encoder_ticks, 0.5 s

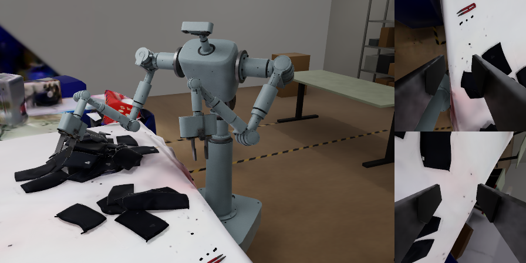R joints 153 -80 -63 -98 17 92 -115, 725 -494 257, 66 4 -75, 75 1 66, 60. L joints -159 -103 142 -104 -8 136 -99, 599 160 311, 18 16 -97, 68 -74 0, 44. Base. Head 0 66. Camera 1817 715 912, -85 -40 -34, -42 91 0
3791,1138,1327,932,2237,3097,738,60,235,875,3659,865,1952,3599,926,44,0,0,2048,2049,2799

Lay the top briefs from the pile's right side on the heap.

3800,1205,1370,1052,2217,3076,919,60,235,875,3659,865,1952,3599,926,44,0,0,2048,2048,2798
